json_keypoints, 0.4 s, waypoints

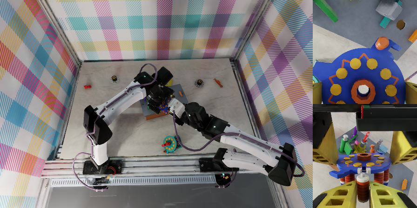R 230 -63 221, 68 55 -48, 72 -61 34, 12. L 270 -27 205, 12 -34 -93, 73 -61 31, 83. Camera -162 21 959, 49 -1 -87, -2 -100 -1
{"right": {"points": [147.7, -128.8, 278.2, 218.3, -53.1, 215.4, 241.4, -72.4, 226.2]}, "left": {"points": [255.2, 14.0, 316.6, 307.2, -58.1, 220.9, 231.9, 4.7, 188.4]}}

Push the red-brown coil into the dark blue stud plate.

{"right": {"points": [150.4, -127.1, 274.0, 226.4, -56.2, 213.3, 240.7, -68.4, 220.1]}, "left": {"points": [255.1, 14.1, 316.8, 292.1, -45.6, 214.7, 246.8, -7.8, 195.1]}}
